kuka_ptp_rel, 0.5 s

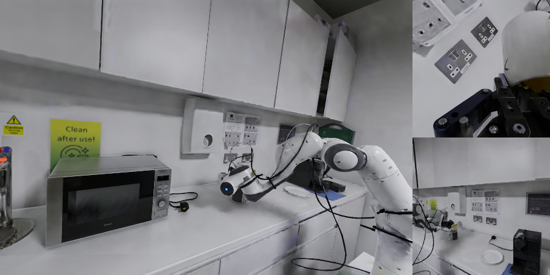R joints 48 36 -12 -94 -86 97 -10, 692 215 178, 65 -76 -1, -59 -49 -64, 9. Camera -132 960 489, 86 -50 -9, -49 -87 10

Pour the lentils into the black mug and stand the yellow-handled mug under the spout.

PTP_REL {A1 -4.17, A2 -10.93, A3 0.45, A4 -3.95, A5 7.80, A6 10.50, A7 -2.24}
GRIP(0.0)
